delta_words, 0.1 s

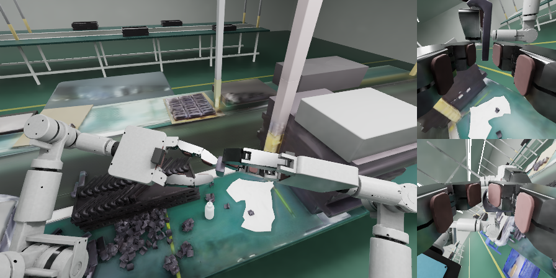R 42 340 366, -98 -10 19, 1 86 51, 17. L 17 414 387, 98 9 -20, -22 54 -82, 39. Base. Camera 789, 1 61 79, 100 -1 0

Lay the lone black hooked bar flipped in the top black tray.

R right 0 tipaway 0 close 1 L right 1 down 1 near 1 open 5
